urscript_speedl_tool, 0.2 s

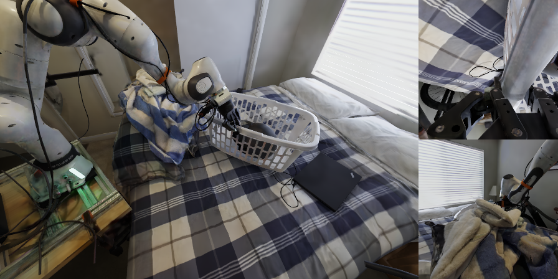R 143 476 558, 52 82 -23, 47 -5 88, 31. Camera 732, 1 69 72, 100 -1 0

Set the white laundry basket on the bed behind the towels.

speedl(in_tool([-0.034, 0.111, 0.037, -0.29, -0.06, -0.22]), a=5)
rq_move(254)
